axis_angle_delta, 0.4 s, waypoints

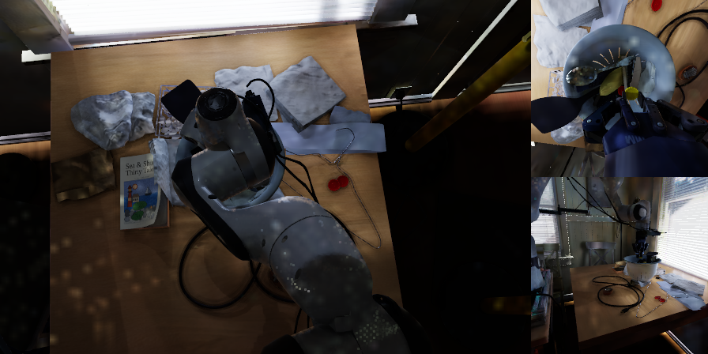R 646 65 181, -5 0 -100, -98 -22 5, 31. Camera 343 34 1265, 24 -4 -97, -16 -99 0

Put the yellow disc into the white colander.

position: 2.6 3.4 -2.9; rotation: 0.27 -0.81 -0.51 2.8; gripper: 0.0
